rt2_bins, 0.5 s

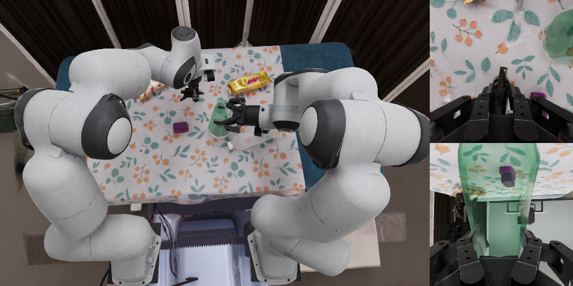R 439 -63 160, 21 94 -26, -98 22 1, 56. L 552 31 126, 0 -3 -100, -99 -15 1, 20. Camera -31 -43 1077, 36 0 -93, -2 -100 -1

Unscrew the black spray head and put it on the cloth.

0 128 128 128 128 128 128 205 128 128 98 128 128 127 255
